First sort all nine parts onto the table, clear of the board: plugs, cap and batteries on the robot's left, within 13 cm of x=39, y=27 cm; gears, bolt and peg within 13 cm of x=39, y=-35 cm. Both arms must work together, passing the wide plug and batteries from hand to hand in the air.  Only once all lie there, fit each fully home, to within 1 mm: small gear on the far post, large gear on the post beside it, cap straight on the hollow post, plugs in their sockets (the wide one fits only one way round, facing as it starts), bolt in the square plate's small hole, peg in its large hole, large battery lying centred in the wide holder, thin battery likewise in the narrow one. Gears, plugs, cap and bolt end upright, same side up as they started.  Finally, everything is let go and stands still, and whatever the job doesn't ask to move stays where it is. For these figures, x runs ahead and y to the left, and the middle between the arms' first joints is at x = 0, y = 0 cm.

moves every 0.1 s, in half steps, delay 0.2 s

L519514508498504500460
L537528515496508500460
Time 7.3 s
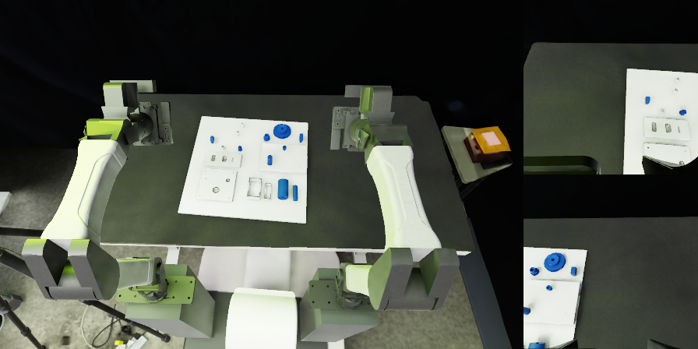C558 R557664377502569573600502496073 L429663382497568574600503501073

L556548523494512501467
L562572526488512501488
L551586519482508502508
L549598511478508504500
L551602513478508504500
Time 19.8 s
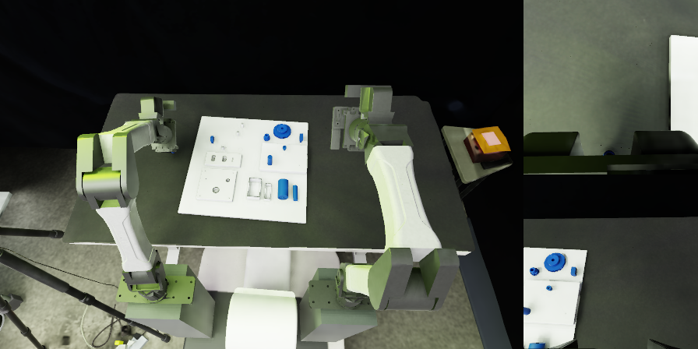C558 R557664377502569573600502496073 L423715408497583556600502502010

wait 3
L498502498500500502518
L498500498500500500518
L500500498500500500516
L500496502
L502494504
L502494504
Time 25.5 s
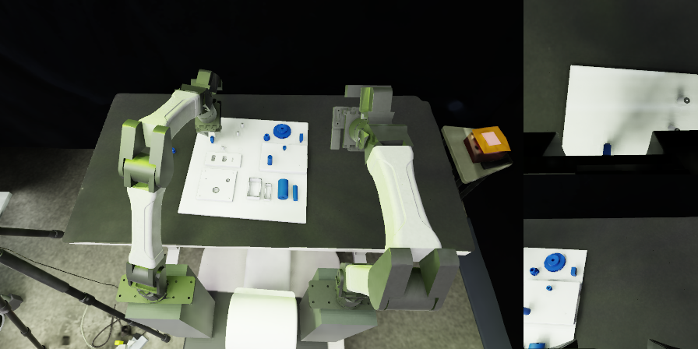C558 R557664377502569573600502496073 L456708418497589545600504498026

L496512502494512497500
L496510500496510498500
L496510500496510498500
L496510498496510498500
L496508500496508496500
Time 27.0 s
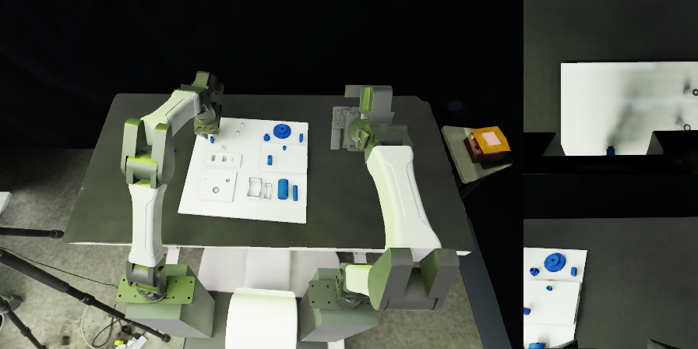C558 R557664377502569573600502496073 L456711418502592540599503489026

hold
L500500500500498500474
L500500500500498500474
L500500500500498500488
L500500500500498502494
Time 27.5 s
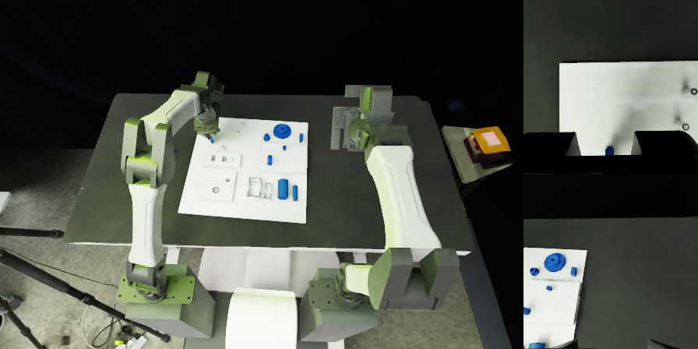C558 R557664377502569573600502496073 L456711418502592540599503489007

L500500500500498500494
L500500500500498500494
L498484500
L496466500
L477448488502496502494
L457434482506494501494
L435438466506492501494
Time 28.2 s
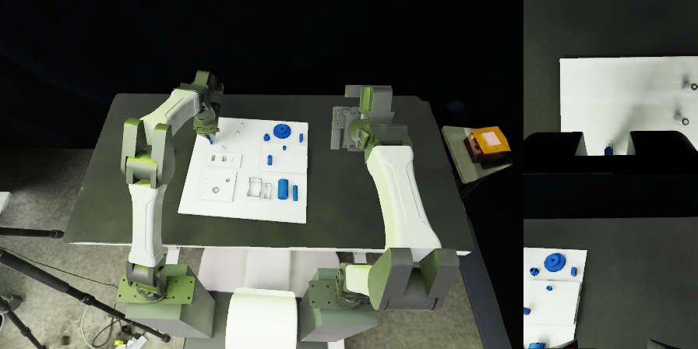C558 R557664377502569573600502496073 L455710417501593538599503489007

L420438453508490499494
L422450449508494501494
L428468447508498501494
L433480446506500501494
L435484444504500498494
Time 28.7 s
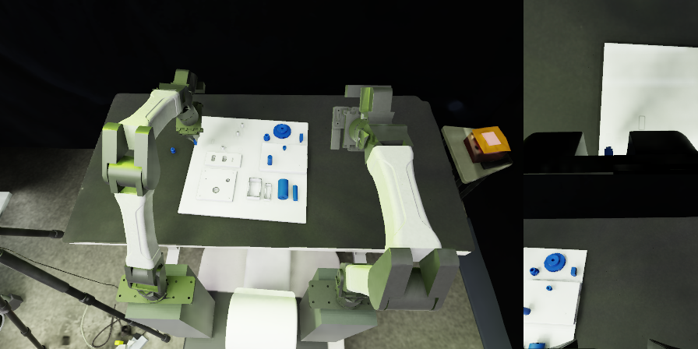C558 R557664377502569573600502496073 L441704409498592539600504497007

L433488446504500498494
L436492448506500499494
L446496451506500499494
L463506461
L476512472
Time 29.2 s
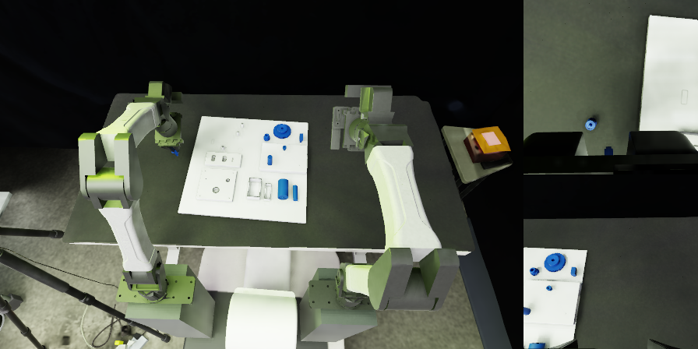C558 R557664377502569573600502496073 L427706399496592539600503502007

L484514476
L488508479504502500494
L493504485
L497500490
L497500492
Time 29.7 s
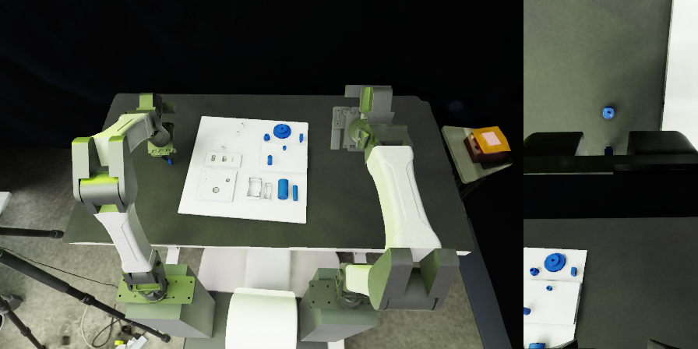C558 R557664377502569573600502496073 L423711396496592539600503502007

L497498490
L497498488
L497500488500502500494
L497500488
L497500488
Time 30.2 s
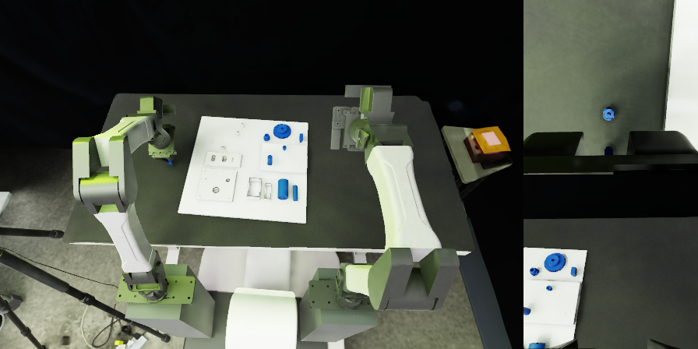C558 R557664377502569573600502496073 L423713396496592540600503502007

L497502488
L497504488
L497504486
L497504486
L497504486
L497504486
L497504486
L497504486
L497502488
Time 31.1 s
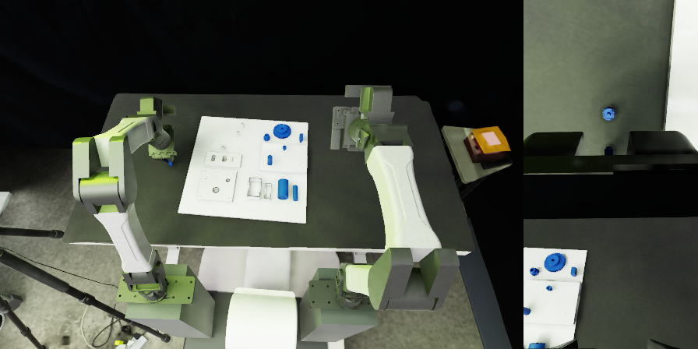C558 R557664377502569573600502496073 L423713396497591541600503502007

L499502490
L499502492
L499502494
L499502494
L500502496
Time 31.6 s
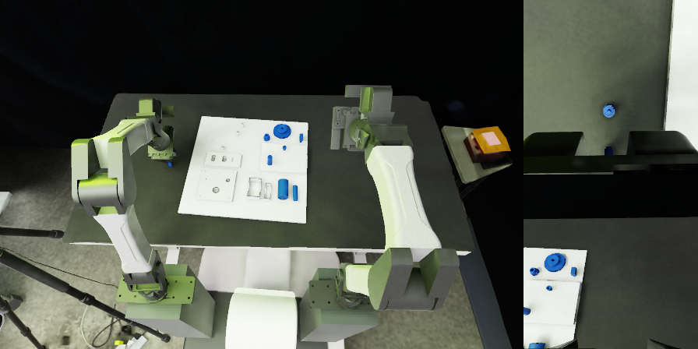C558 R557664377502569573600502496073 L423713395497591541600503501007

L500502496
L500502496
L500502496
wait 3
L500502498498500500518
L500502500498500500518
L500502500498500500516
L499494516
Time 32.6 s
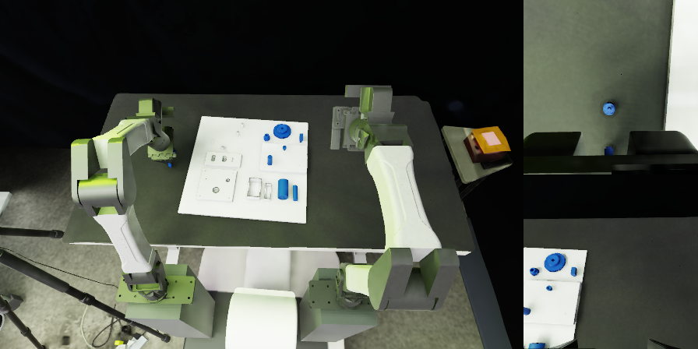C558 R557664377502569573600502496073 L423714393497593538600503501028

L498494518
L498494518
L498494518
L499494516
R478512504500494500460 L499480516510500501507
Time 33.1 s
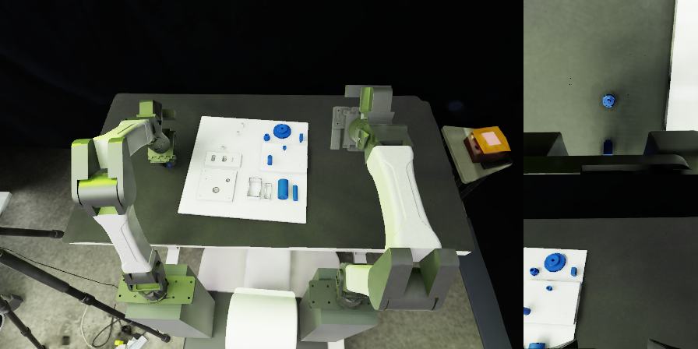C558 R557664377502569573600502496073 L423714393497593538600503501023

R455526508500488500460 L499468514516500501507
R433544512498482500470 L499460510518500502500
R425564505492480501491 L500454502516500501500
R435566504490484499507 L501456494514500501500
R437570506490484499500 L501462488512500501500
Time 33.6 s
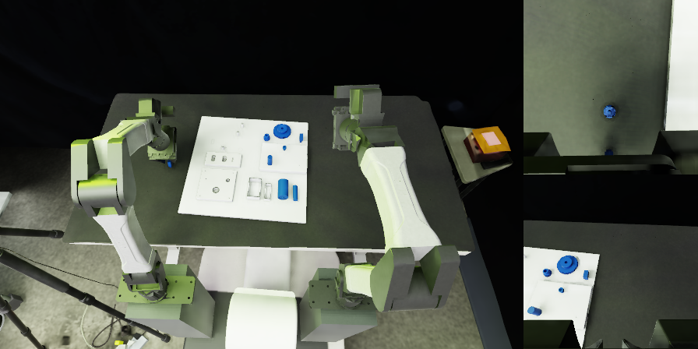C558 R547666380494566575600502506029 L423711396497590544600503501031

R435574508490484499500 L501468486510500501500
R431576506490484499500 L501470484510500501500
R429578506488482497500 L509464485510500501500
R429578504488482497500 L516458479506502501500
R431578506490482497500 L522456480506502501500
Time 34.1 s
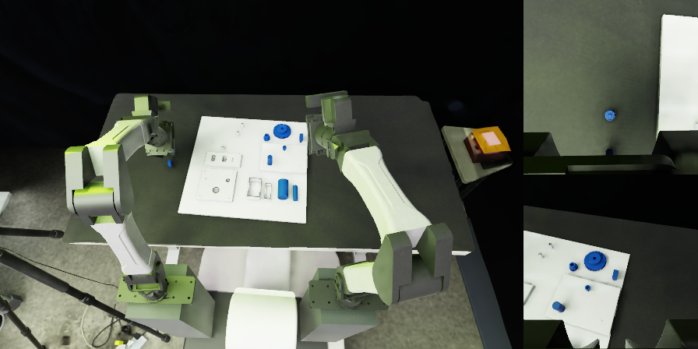C558 R533675383483566573598503520027 L423705397496586550600503501031

R433580504490482497500 L539456473504504498500
R432580502488482497500 L557452471506504499500
R434578500488482495500 L565452468506504499500
R454562494490486495500 L547464472
R462558495490488497500 L541472470
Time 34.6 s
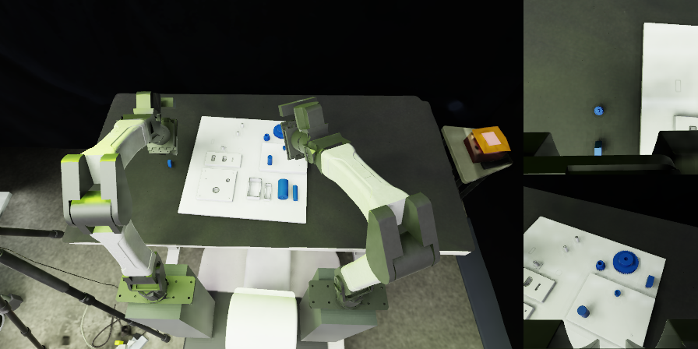C558 R518685387474567570594503533027 L430698395499585553600503497031

R464554497492488497500 L537480465
R462558497490488497500 L541478466500498500500
R465556493490488495500 L539476471
R472546493492490495500 L528478474
R478540496494490497500 L522482474
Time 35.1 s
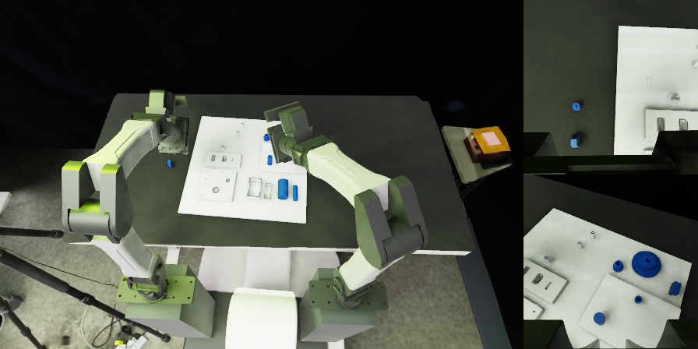C558 R511692388470568567592503538027 L438695392500584554600503496031

R484538499494492497500 L518484476502496500500
R486540497494492497500 L518482478
R486542497492492495500 L518482478
R486540495492492495500 L520484476502498500500
R486540495492492495500 L518484476
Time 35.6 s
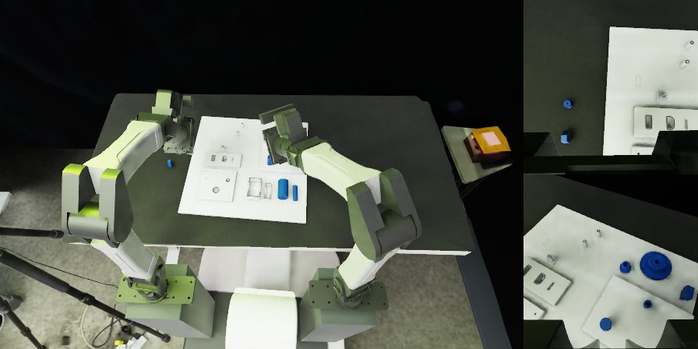C558 R509694389469568567592503540027 L441693391499584554600503496031

R486530497496494498500 L512484479
R488524495496494498500 L506486480
R491522491496494498500 L504488482
R491524491494494497500 L504488482
R493524491494494497500 L504488482
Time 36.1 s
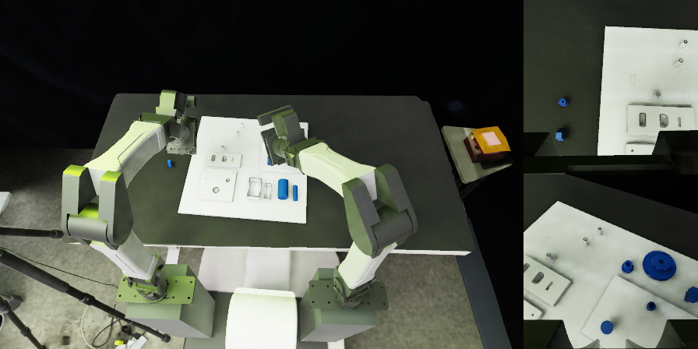C558 R508696390469568566591502541027 L443693390499584554600503497031

R493524491494494497500 L506488482
R493520491496496498500 L503492486
R495514493 L501502488
R499510494 L499510490
R503510494 L499508494
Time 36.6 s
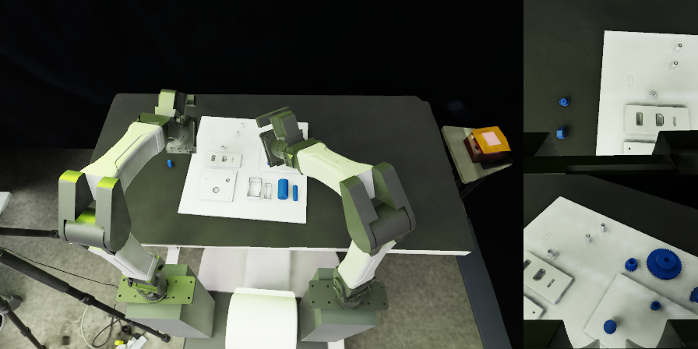C558 R507698389468569565590502543027 L444690388499583556600503497031

R504508496
R502504498
hold
hold
hold
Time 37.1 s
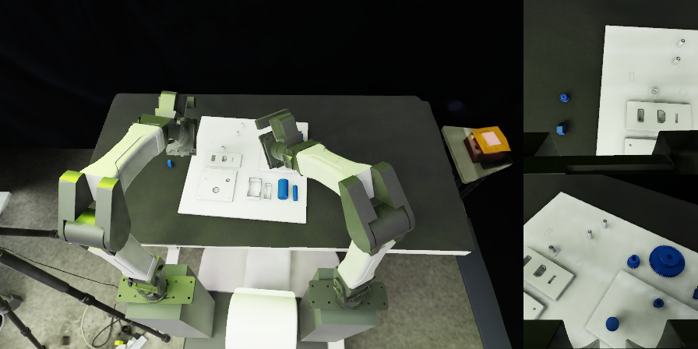C558 R507699389468570564590502543027 L444691388499584555600503497031

R492498519500500500505
R480494538500500500505
R480494548500500500500
R483482551502502500500
R489484537500502500500
R493492528
R498502518498502500500
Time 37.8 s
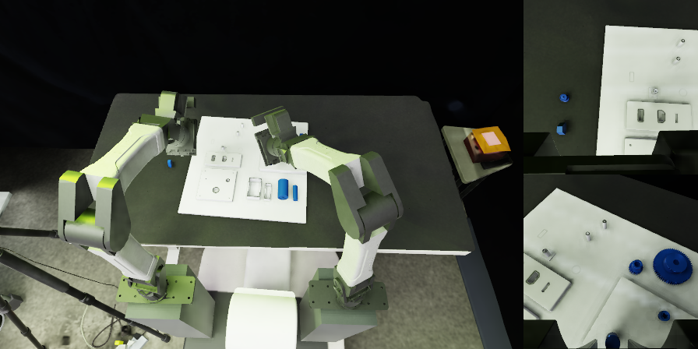C558 R504703394469573562590502543032 L444691388499584555600503497031

R501506512496502500500
R501506512496502500500
R501502512
R501498512500502500500
R501494512
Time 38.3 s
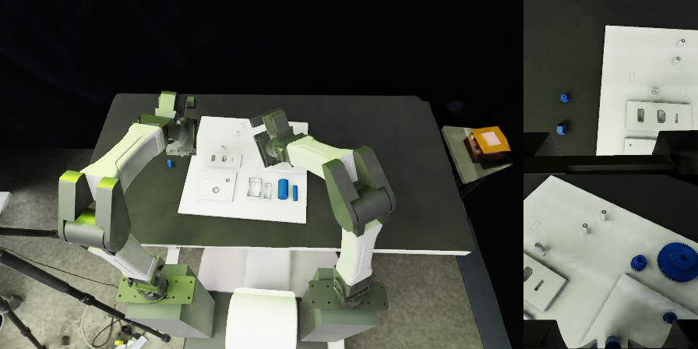C558 R505708394471576558590502543032 L444691388499584555600503497031

R501496510500502500500
R503500508
R503504506498502500500
R503502506
R503500508
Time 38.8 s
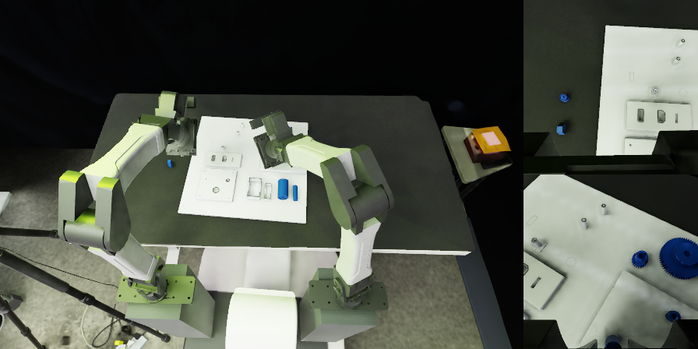C558 R505709393471577557590502543032 L444691388499584555600503497031

R503494508
R503492508
R503492508
R503492508
R499492508
R499492506
R497492506
R497492506
R497494506
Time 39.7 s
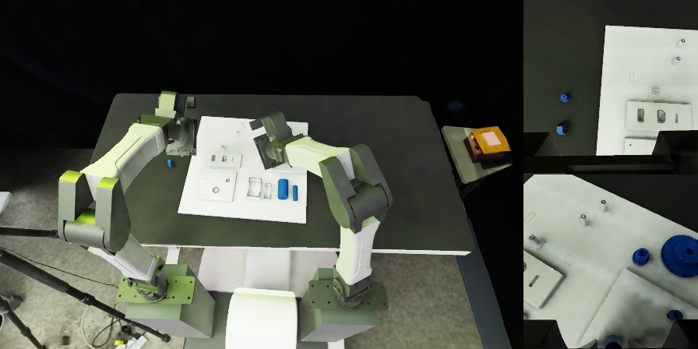C558 R505710393471577557590502543032 L444691388499584555600503497031

R500496504
hold
hold
hold
R500500500500500500468
R500500500500500500468
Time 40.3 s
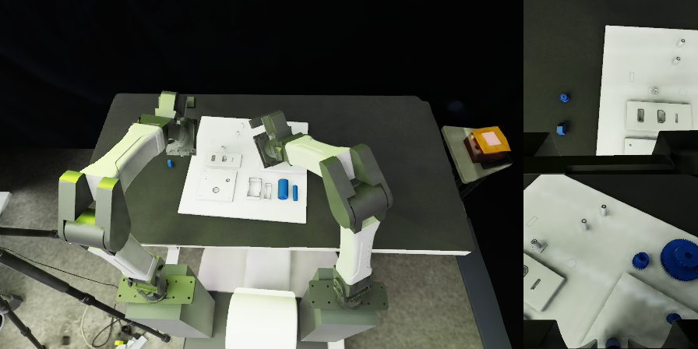C558 R504709394471577557590502543032 L444691388499584555600503497031

R500500500500500500483
R500500500500500500488
R500500500500500500488
R500500500500500500488
R500486502
R498472504
R497460506
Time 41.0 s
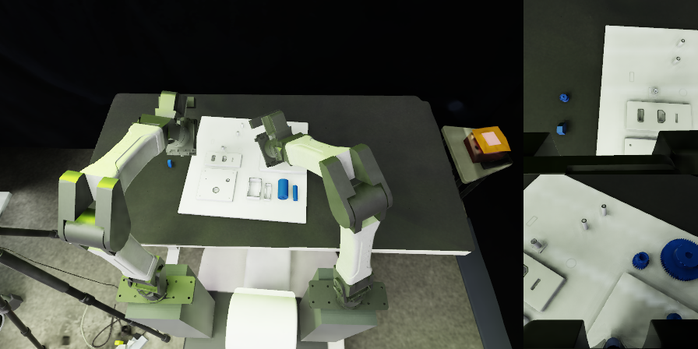C558 R504709394471577557590502543013 L444691388499584555600503497031

R495452508
R511448507506506503490
R526442504508510503490
R555448497508518503490
R575446495510524503490
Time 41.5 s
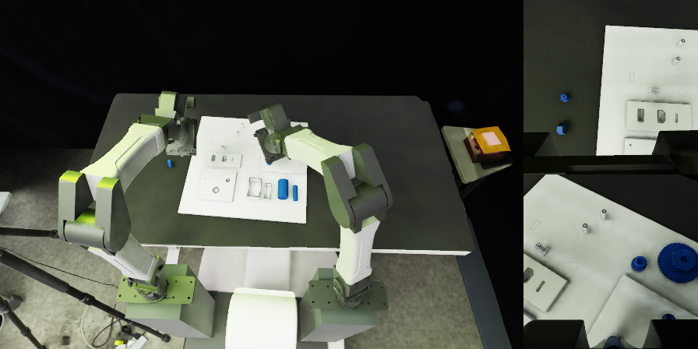C558 R506705394473580554591502542013 L444691388499584555600503497031

R577456489510524503490
R585478476504524500490
R587496468502524498490
R595498467502526498490
R567494474504520498490
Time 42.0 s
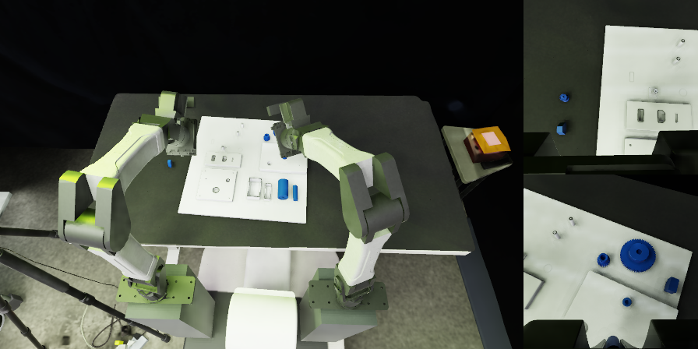C558 R520699393479578559595503530013 L444691388499584555600503497031

R566486480506520499490
R572488478506522499490
R587490474506526501490
R566490480506520499490
R564492480506520499490
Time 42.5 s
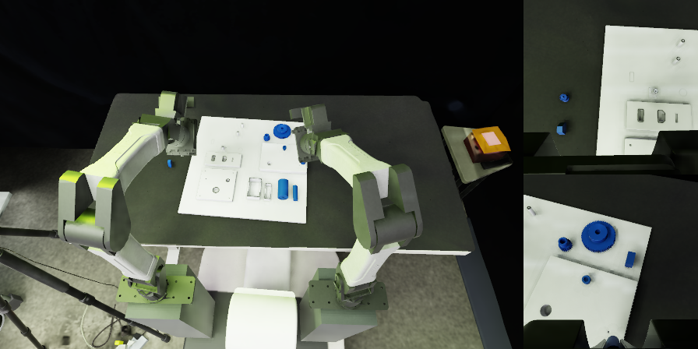C558 R535700390487578561599503517013 L444691388499584555600503497031

R570492476506522499490
R585494470506524499490
R564492478506518499490
R560492477506516499490
R567496474506518499490
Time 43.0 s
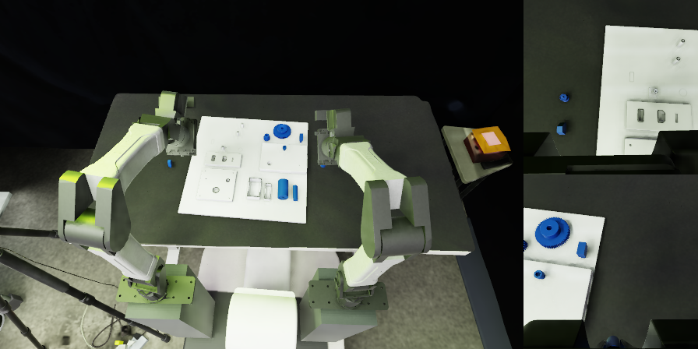C558 R550699387497578563600503502013 L444691388499584555600503497031

R581496469504522498490
R560496475504516498490
R556494477504512496490
R561498471504514498490
R577498469504518498490
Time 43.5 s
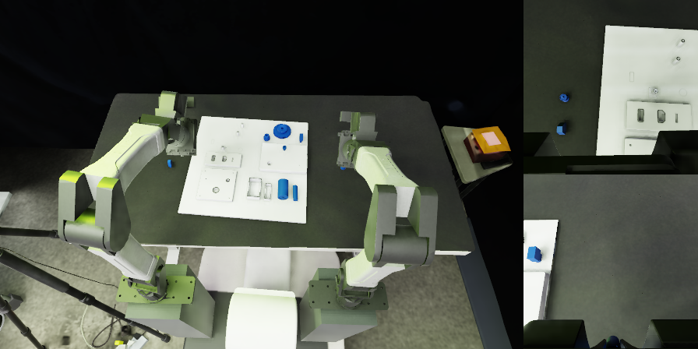C558 R563699384505577563599503488013 L444691388499584555600503497031

R555498475504512496490
R550504476504510496490
R555510475504512496490
R561516471504514498490
R542512476502510496490
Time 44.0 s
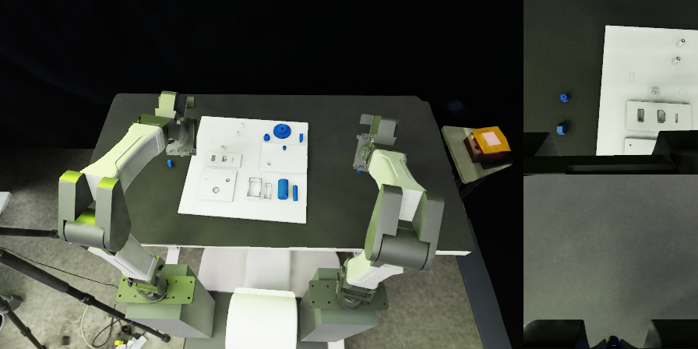C558 R577700381513577563597503476013 L444691388499584555600503497031

R524524480500506498490
R516532483500506498490
R514540481498508500490
R512544477496508500490
R504542480496506500490
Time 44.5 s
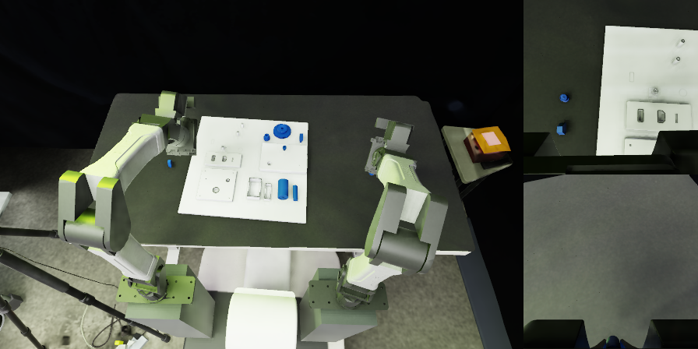C558 R584702380519574564595503469013 L444691388499584555600503497031

R500538482496504500490
R495536484496504500490
R494534481494504501490
R494532481492504501490
R496528482494504501490
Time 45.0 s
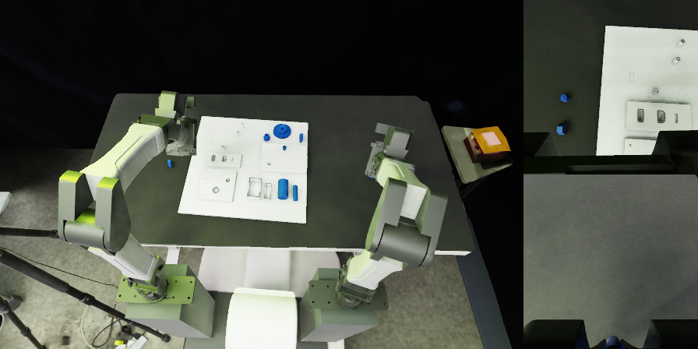C558 R585707380519574564595503468013 L444691388499584555600503497031

R498526482494504501490
R498522482494504501490
R495524484494502501490
R495520484
R495518484
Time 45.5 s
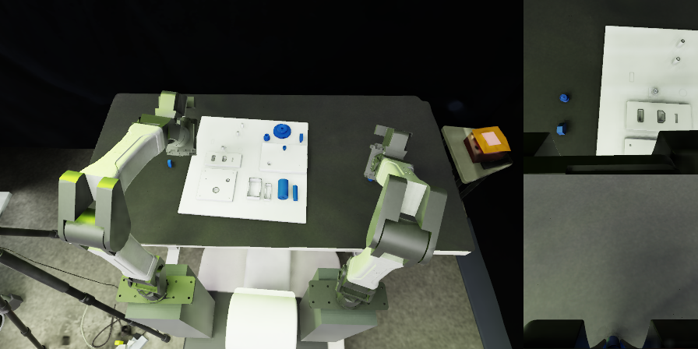C558 R585709379518576562595503468013 L444691388499584555600503497031

R495514486
R495514484
R497514486
R497514486
R497512488
R497508490
R500502496
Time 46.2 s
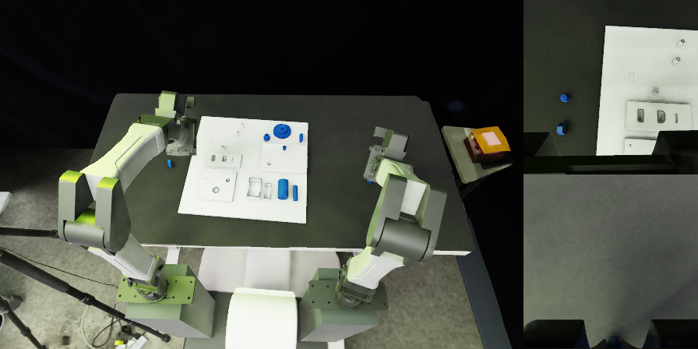C558 R584711378518577561595503468013 L444691388499584555600503497031

hold
hold
hold
hold
hold
